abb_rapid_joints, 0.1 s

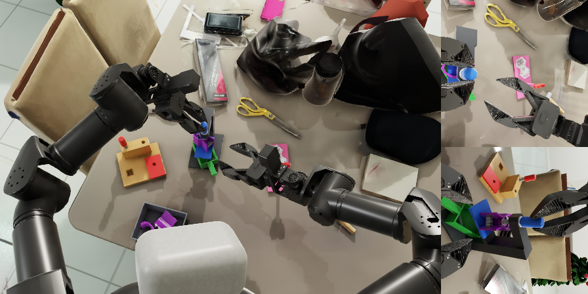R joints -95 -57 128 -113 -75 -11 -4, 489 -47 130, 51 75 -42, 82 -57 0, 55. L joints -74 30 -59 -86 14 46 -78, 537 23 214, -4 -60 -80, -100 7 0, 19. Camera 32 -48 1164, 42 2 -91, 7 -100 1
T_ROB_R: MoveAbsJ [-94.9,-56.8,128.4,-112.7,-75.1,-11.0,-3.9], vmax, fine, tool0;
T_ROB_R: g_MoveTo 55.1;
T_ROB_L: MoveAbsJ [-73.6,30.4,-59.4,-85.8,14.1,46.2,-77.6], vmax, fine, tool0;
T_ROB_L: g_MoveTo 18.6;

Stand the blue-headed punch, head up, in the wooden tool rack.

T_ROB_R: g_MoveTo 54.0;
T_ROB_L: MoveAbsJ [-74.4,30.2,-59.2,-85.9,14.1,46.9,-78.2], vmax, fine, tool0;
T_ROB_L: g_MoveTo 0.0;
